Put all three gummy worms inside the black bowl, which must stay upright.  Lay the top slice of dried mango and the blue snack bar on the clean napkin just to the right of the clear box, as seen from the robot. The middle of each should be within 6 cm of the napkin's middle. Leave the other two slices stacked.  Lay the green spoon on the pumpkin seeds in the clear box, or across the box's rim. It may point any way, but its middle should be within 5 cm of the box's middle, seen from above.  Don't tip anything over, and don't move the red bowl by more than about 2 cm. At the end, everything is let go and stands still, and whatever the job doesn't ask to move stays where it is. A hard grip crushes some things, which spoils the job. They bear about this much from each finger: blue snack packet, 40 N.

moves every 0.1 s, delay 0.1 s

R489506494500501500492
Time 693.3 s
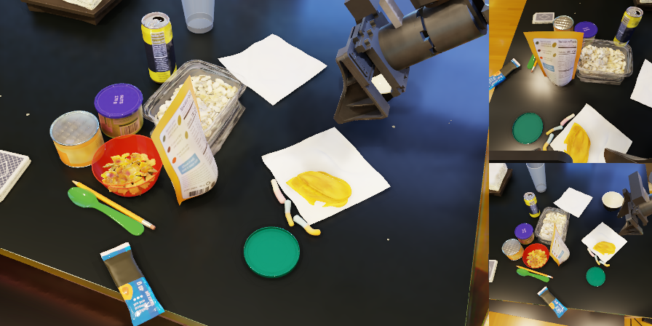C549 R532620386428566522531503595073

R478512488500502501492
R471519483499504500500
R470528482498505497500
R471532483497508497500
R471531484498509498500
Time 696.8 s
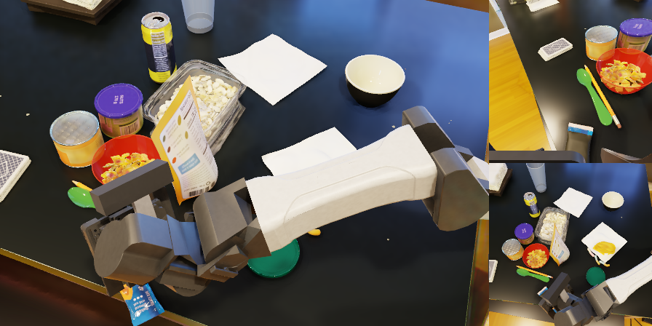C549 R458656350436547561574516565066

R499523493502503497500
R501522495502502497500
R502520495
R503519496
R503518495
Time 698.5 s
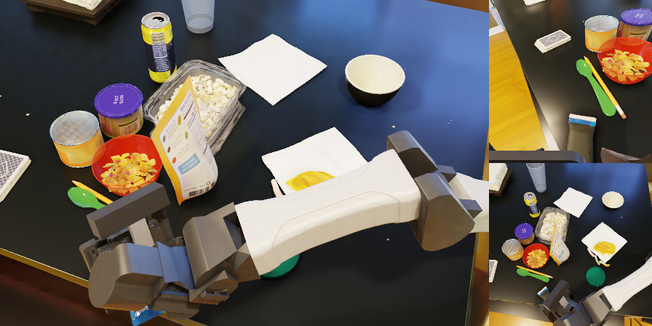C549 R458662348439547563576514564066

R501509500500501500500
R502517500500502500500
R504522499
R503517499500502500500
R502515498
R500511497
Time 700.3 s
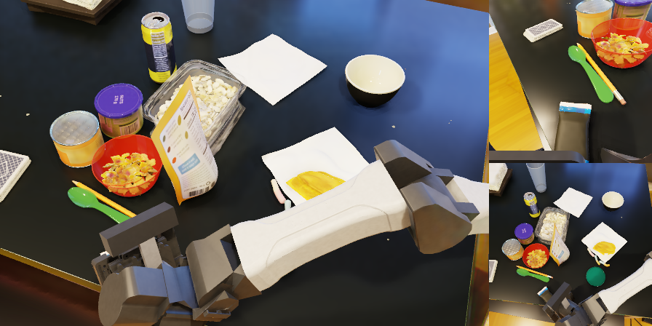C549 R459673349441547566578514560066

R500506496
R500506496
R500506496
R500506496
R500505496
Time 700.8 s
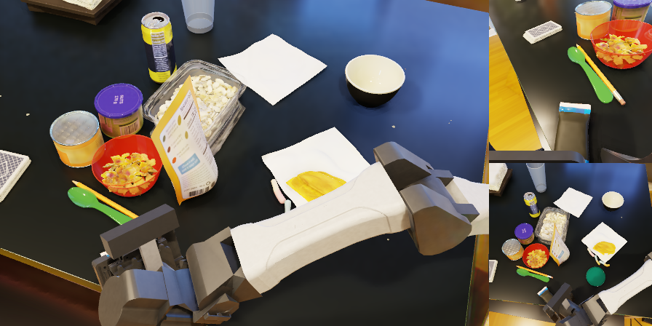C549 R459673349441546567579514560066

R500505496
R500505497
R500505497
R500504497
R500501499499499499465
R500498501500500500465
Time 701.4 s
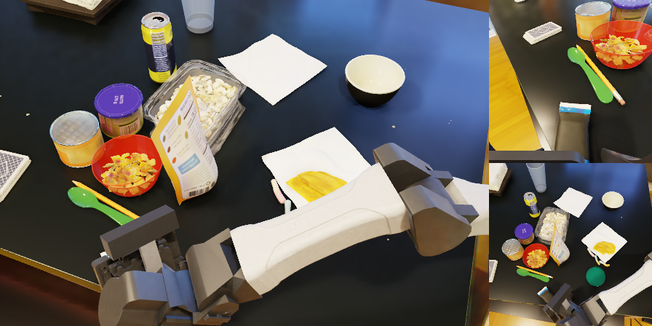C549 R459673349441545567579514560059

R499497500499500501480
R499497500499500501491
R499497500499500501492
R499497500499500501492
R495478498498500504492
R491460497497500508490
R502452502497499508490
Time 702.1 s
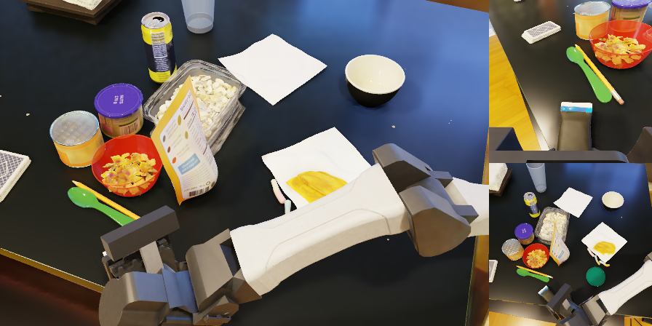C549 R459673349441546567579514560040

R514446510499499507490
R527442517500499504490
R531438523501500505490
R531437526501501506490
R533439529502501506490
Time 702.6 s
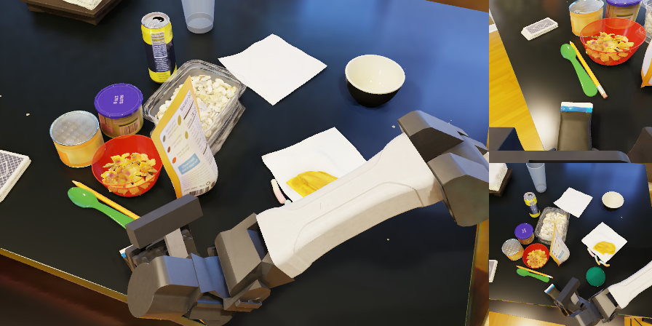C549 R468669349439549563577516562039

R534444530503501506490
R536448533503502505490
R536451537503502504490
R535452539503503504490
R533453541503503505490
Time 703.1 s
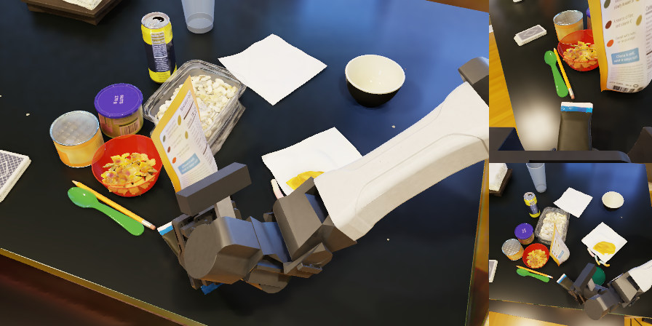C549 R483661355438549561575516564039

R532455542503502505490
R530458545502502505490
R530461547502502504490
R527463549502502503490
R526465550503501503490
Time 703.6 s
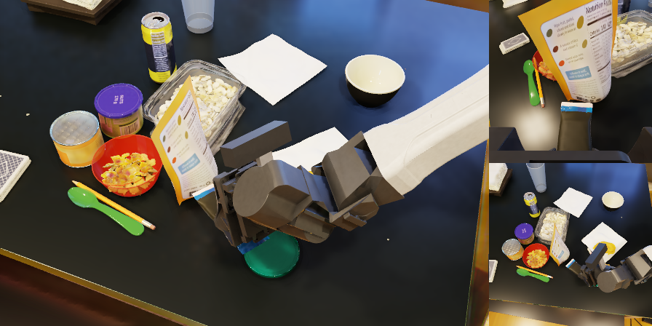C549 R496656367438551560575517564039

R523467550503501503490
R522470551503500503490
R520471552502500503490
R519473552502500502490
R517473551503500502504
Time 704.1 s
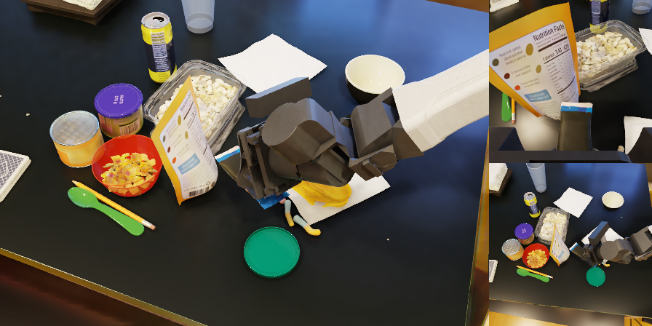C549 R503653384439553559576518563038

R515474550503500503500
R514475550503499503490
R514475551503499502490
R513475552503500502490
R510474552503500503490
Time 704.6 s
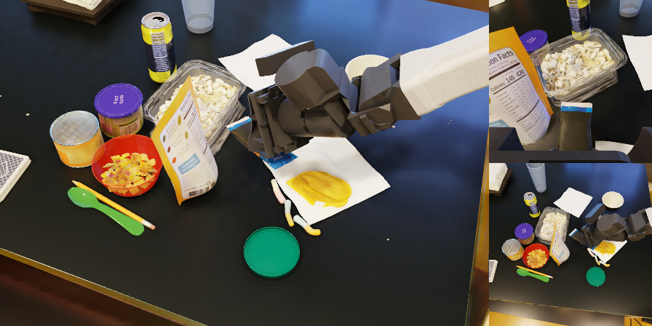C549 R507654402440556557576518562039

R506473552504499503490
R502472553504499504490
R500473554504499504504
R501476554504500503500
R502478554505500502490
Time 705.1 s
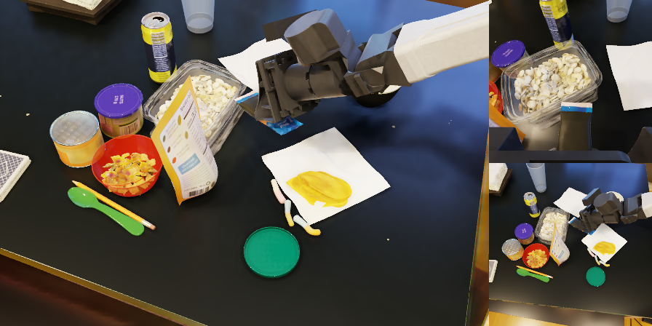C549 R510654419440558554576520562039

R502478555505500502490
R504479555505500501490
R505479555505500501490
R505479555506500501490
R504479556506500502504
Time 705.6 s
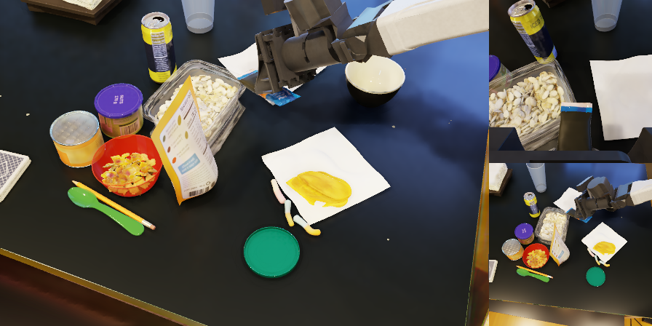C549 R510656437440560553576521562038

R504480556507500502500
R505481557507500501490
R506483556508500501490
R505485556509500502490
R504492552511501503490
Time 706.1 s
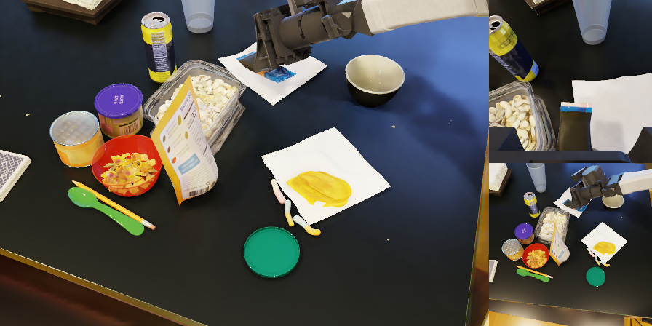C549 R510658455439560552575522563038

R501498549513501504504
R502503540513501503500
R504504532511502501500
R506501527510502501490
R509493523509503501490
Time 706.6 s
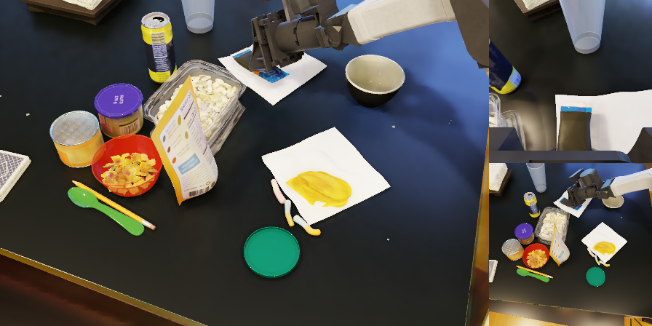C549 R507667466435554554572521566039

R511494521508503500490
R513496519507504499504
R514501516506504499500
R515503515505504498500
R516502514504504498490
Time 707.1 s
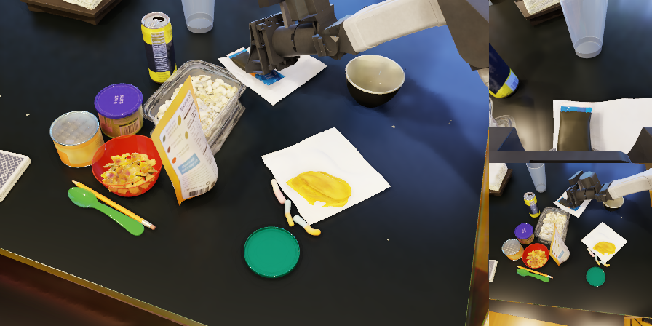C549 R506670468433550556571520567039

R515499515505504498490
R515498516505505499490
R515498516505505499504
R515497516505505498500
R516496515504505498500
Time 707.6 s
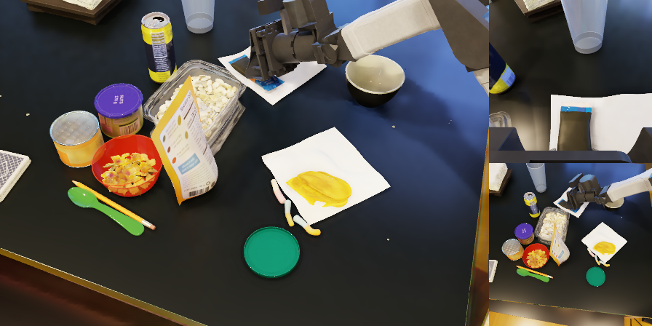C549 R506673468433549556571520568038

R516496515504505497490
R516496514504505497490
R516496514504505498490
R516496514504505497504
R515496513503504498500
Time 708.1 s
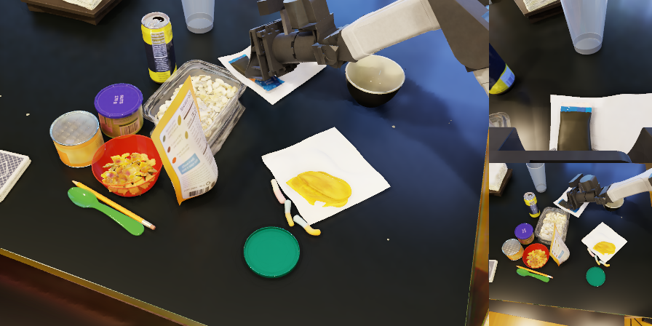C549 R506673468433548556571519568038

R513496511503504498500
R510496507502503498490
R506496504501502499490
R504495502
R503495501500501500504
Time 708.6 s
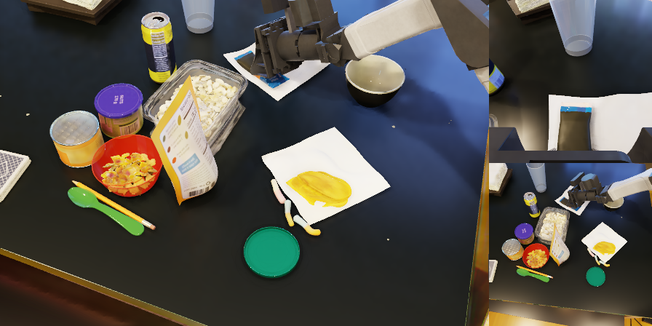C549 R509673471435548559573516567038

R502496501
R500496500
R499496499500500500490
R498496499
R497496499
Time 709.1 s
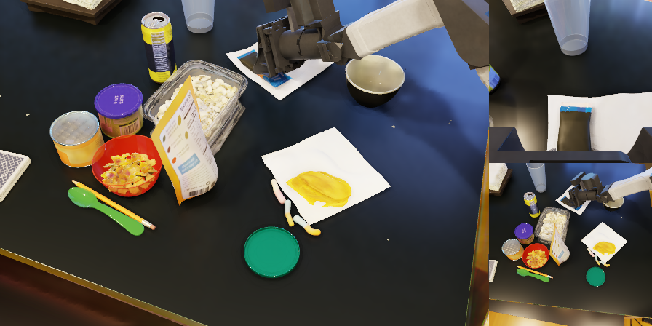C549 R510673472437549560574516565038

R496496499501499501504
R496496499
R497496499
R497496499501499501490
R497497499
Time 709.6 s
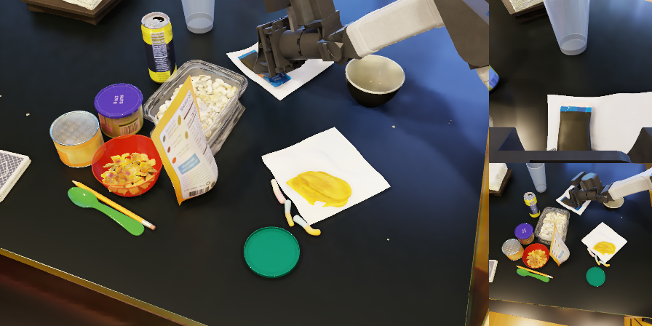C549 R511673472437549560574515565038

R497497499500499501504
R497497499
R497497499
R495497497500499501490
R493498495
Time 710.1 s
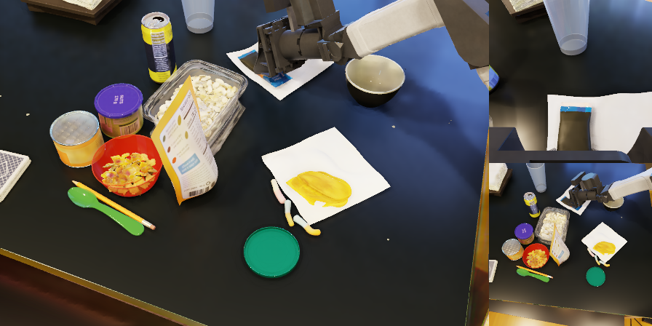C549 R511673472437549560574515565038

R493498494500498501490
R492499493500498501504
R490499491500497500500
R490500490
R490499491
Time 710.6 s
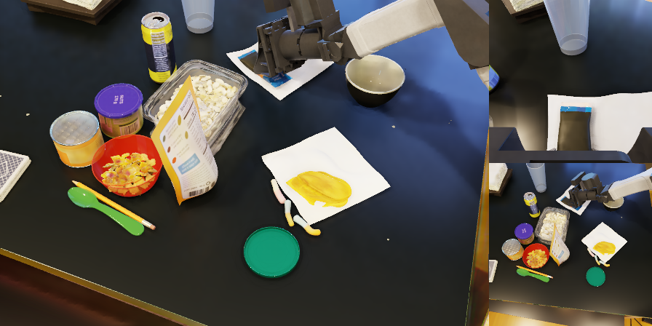C549 R510673471437549560574515565038

R491499492500498501490
R492499493
R493500494500498501504
R493500494
R494500495
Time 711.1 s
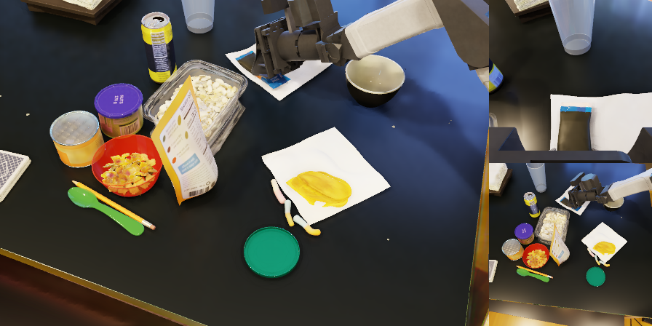C549 R509673470436549559573515566038

R496500497500499500490
hold
R500500500500500500504
hold
hold
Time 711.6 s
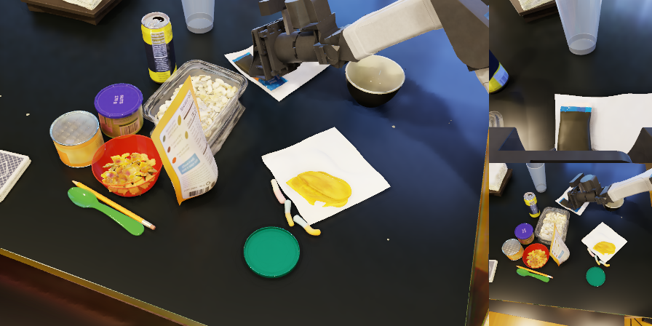C549 R508672469435549559572515567038

R500496501500500500490
R499492500
R503492504500501500504
R505492507
R507492510501502501500
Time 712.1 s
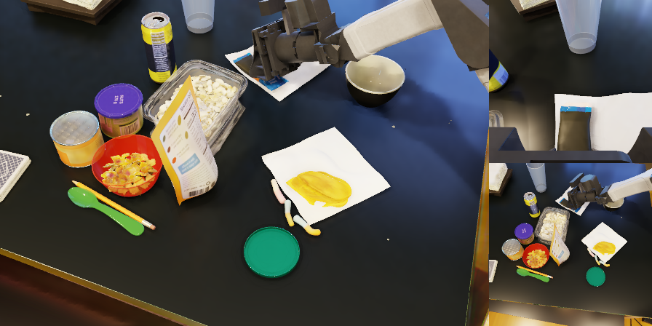C549 R508673469436549558573515567038

R508492512501503501500
R509493512501503501490
R510493513501503501490
R512493515501504501504
R512493515501504501500
R511493513501503501500
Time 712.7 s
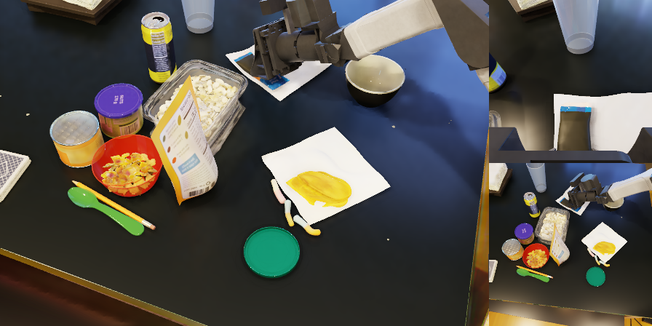C549 R509672470436549559573515567038

R508493511
R507493510501502501490
R507493510
R507493509501502501504
R506494508
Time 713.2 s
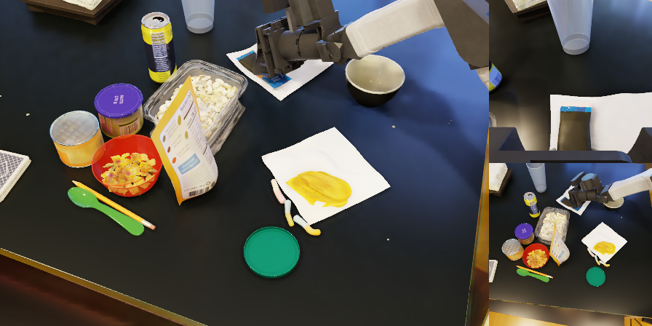C549 R510672471437549560574515566038

R503494505
R499495502
R498497500500500500490
R498498500
R498498500500500500504
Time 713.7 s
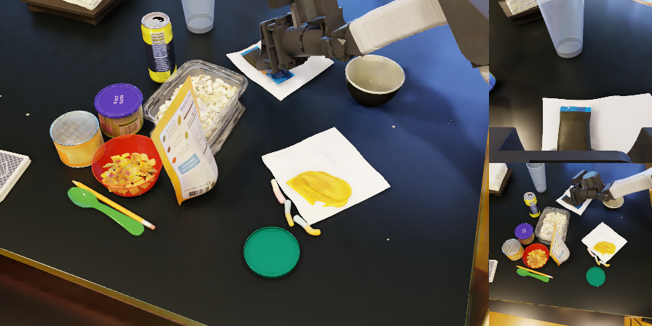C549 R512671473438549561575515564038

R497497500
R497497500
R498497501
R498497502501500501490
R498496502
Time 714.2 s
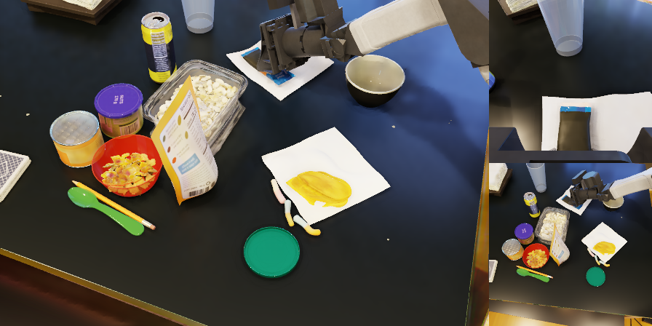C549 R512672473438549561575515564038

R498497501501500501504
R498497501
R499497501
R499497501
R499498501500500501490
hold
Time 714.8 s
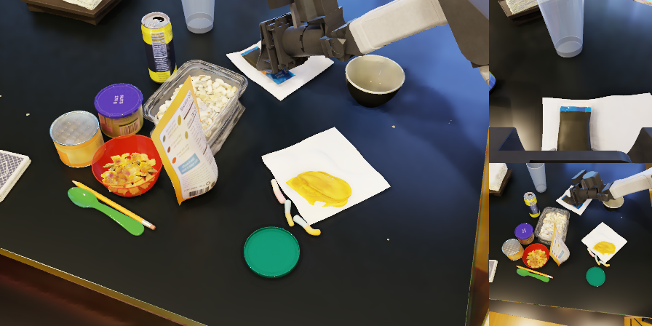C549 R512671473438549561575515564038

R499499501500500500504
hold
hold
R501502499
R501502499
